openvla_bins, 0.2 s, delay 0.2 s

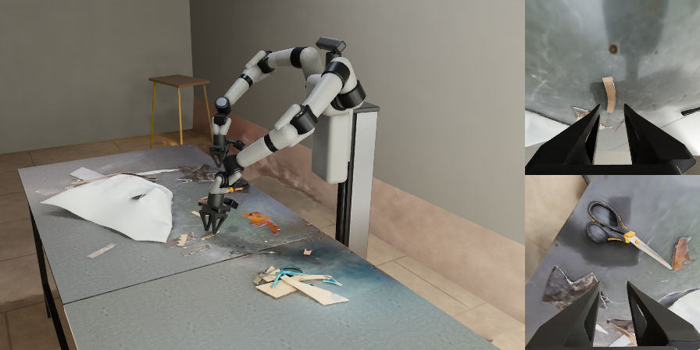R -183 -50 2227, 0 94 35, -25 34 -91, 41. L -183 193 1811, -16 98 14, 78 21 -58, 35. Camera 829, 0 -94 -34

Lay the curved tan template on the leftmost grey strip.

128 128 128 128 128 128 117 129 131 130 128 127 128 99
